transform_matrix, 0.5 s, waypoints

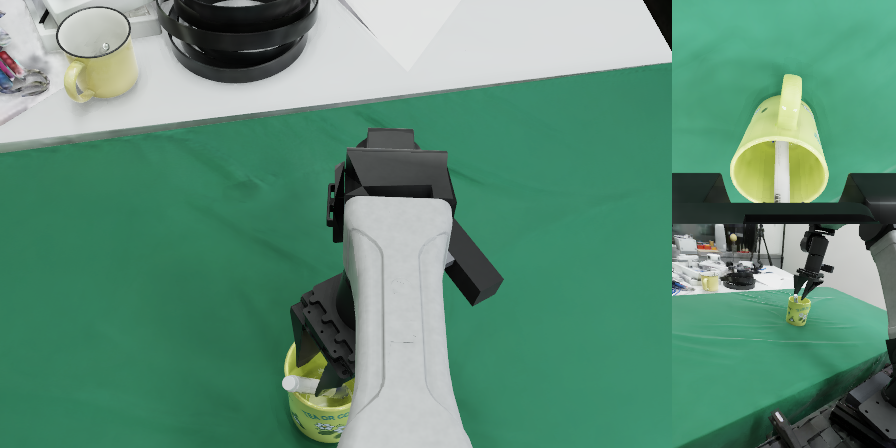R 420 -50 120, 1 12 -99, -94 -34 -5, 30. Camera 144 -6 778, 54 -13 -83, -21 -98 1
matrix: 0.340 -0.940 0.008 0.420 -0.934 -0.336 0.123 -0.050 -0.113 -0.050 -0.992 0.120; gripper: 0.030

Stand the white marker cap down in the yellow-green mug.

matrix: 0.311 -0.937 0.157 0.408 -0.950 -0.299 0.093 -0.047 -0.041 -0.178 -0.983 0.193
